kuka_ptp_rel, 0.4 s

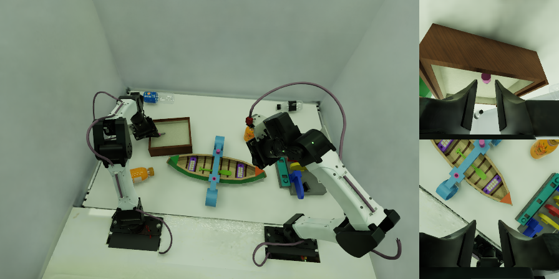R joints 40 69 85 -71 0 0, 197 -136 275, 43 37 -83, 65 -76 0, 37. L joints 8 116 91 -62 7 -111, 413 310 70, 6 -12 -99, 87 49 -1, 29. Camera -195 21 944, 56 2 -83, 7 -100 2

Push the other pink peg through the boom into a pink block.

R: GRIP(37.7)
L: PTP_REL {A1 -0.13, A2 0.54, A3 -1.36, A4 1.93, A5 -0.01, A6 -0.13}
L: GRIP(30.0)
